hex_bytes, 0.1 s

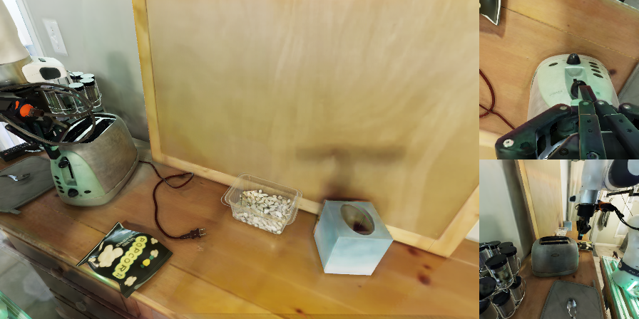R -416 342 480, 1 100 9, -100 0 3, 0. Camera 533, 3 57 82, 100 -6 0

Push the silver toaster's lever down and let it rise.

805801860800800800FFF
